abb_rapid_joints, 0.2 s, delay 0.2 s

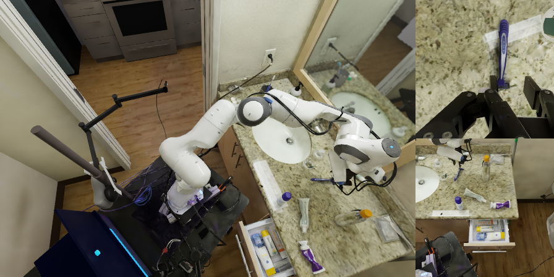R joints -3 61 -70 -82 64 102 -27, 526 486 98, -5 9 -99, -61 79 10, 37. Camera 296 -186 996, -35 39 -85, 74 67 0
MoveAbsJ [-3.4,60.9,-70.3,-81.9,63.7,102.2,-26.9], vmax, fine, tool0;
g_MoveTo 37.3;

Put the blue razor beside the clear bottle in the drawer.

MoveAbsJ [-3.7,62.8,-70.6,-80.6,63.9,101.7,-26.6], vmax, fine, tool0;
g_MoveTo 38.0;
